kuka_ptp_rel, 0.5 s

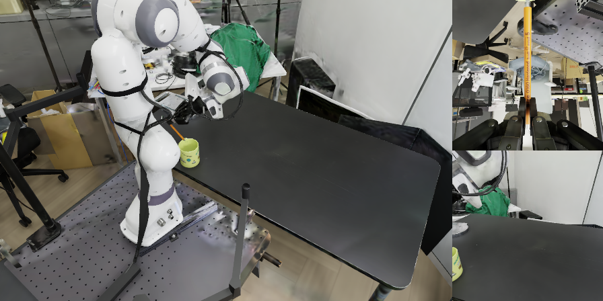R joints -16 -6 15 -152 41 97 24, 244 155 230, -54 65 -53, -77 -63 0, 7. Camera -421 -566 978, 60 41 -69, 57 -82 0

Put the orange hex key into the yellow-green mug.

PTP_REL {A1 -0.88, A2 12.93, A3 -0.58, A4 3.15, A5 -2.33, A6 8.48, A7 -4.23}
GRIP(0.0)
